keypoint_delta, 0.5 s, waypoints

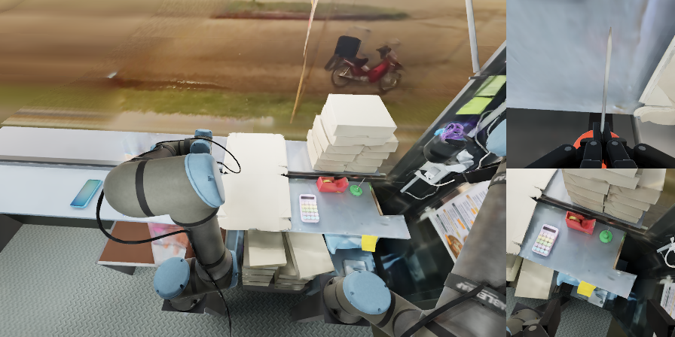R 580 436 325, -10 92 39, 95 -3 30, 87. L -244 848 498, -9 85 -53, 100 7 -6, 3. Camera 948, 0 78 62, 100 0 0

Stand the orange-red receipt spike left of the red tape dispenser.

R500500500500501500500500500 L670338469434528630445518632
